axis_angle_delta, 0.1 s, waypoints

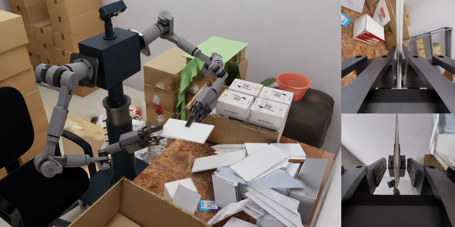R 399 -175 215, 78 45 43, 32 30 -90, 39. L 512 -132 271, 0 -95 -32, -33 -30 89, 5. Camera 1065 -1094 1091, -46 68 -56, 83 56 0

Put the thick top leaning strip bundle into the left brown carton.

right position: -0.6 -0.4 -0.3; rotation: -0.34 0.59 0.73 0.7; gripper: 4.0
left rotation: -0.37 0.89 0.27 0.9; gripper: 0.0
